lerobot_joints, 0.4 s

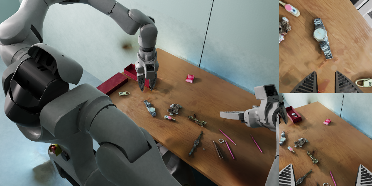R joints -101 -77 29 -109 42 -44 62, 494 -307 232, 41 58 -70, 82 -58 0, 119. L joints -23 35 127 -105 -18 20 -59, 486 122 74, 3 1 -100, -76 65 -2, 34. Camera -224 -457 983, 52 46 -72, 66 -75 0
{"right_j1.pos": -101.4, "right_j2.pos": -77.3, "right_j3.pos": 28.9, "right_j4.pos": -108.7, "right_j5.pos": 41.7, "right_j6.pos": -43.5, "right_j7.pos": 62.4, "right_grip.pos": 99, "left_j1.pos": -22.9, "left_j2.pos": 34.7, "left_j3.pos": 126.9, "left_j4.pos": -104.6, "left_j5.pos": -18.1, "left_j6.pos": 20.1, "left_j7.pos": -58.6, "left_grip.pos": 28}

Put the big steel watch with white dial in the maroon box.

{"right_j1.pos": -101.4, "right_j2.pos": -77.3, "right_j3.pos": 28.9, "right_j4.pos": -108.7, "right_j5.pos": 41.7, "right_j6.pos": -43.5, "right_j7.pos": 62.4, "right_grip.pos": 100, "left_j1.pos": -18.5, "left_j2.pos": 29.9, "left_j3.pos": 118.8, "left_j4.pos": -109.7, "left_j5.pos": -32.0, "left_j6.pos": 45.9, "left_j7.pos": -53.1, "left_grip.pos": 29}
